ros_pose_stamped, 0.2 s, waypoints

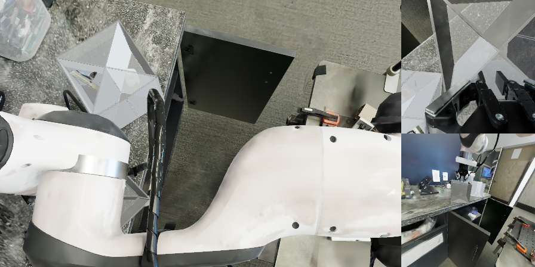R 787 215 515, 8 2 -100, 53 85 6, 27. Camera 533 205 1208, 6 -20 -98, -96 -30 0
pose: {position: {x: 0.7869, y: 0.2146, z: 0.5148}, orientation: {x: 0.275, y: 0.960, z: 0.020, w: 0.036}}
gripper: {position: 0.0265}

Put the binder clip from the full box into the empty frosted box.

pose: {position: {x: 0.7867, y: 0.2143, z: 0.5183}, orientation: {x: 0.277, y: 0.960, z: 0.022, w: 0.036}}
gripper: {position: 0.0267}
